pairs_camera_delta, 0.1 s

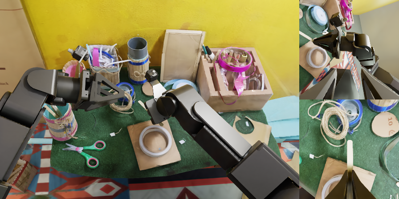R 5 37 774, -42 22 88, 80 -36 48, 7. L -78 -8 601, 89 12 44, 45 -27 -85, 42. Camera 738, 6 -54 -84

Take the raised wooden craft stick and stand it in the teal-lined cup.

R: position x=+14 y=-5 z=-26 rotation rx=+5.8 ry=-4.4 rz=-0.3 grip=-7 | L: position x=+0 y=+0 z=+0 grip=+1
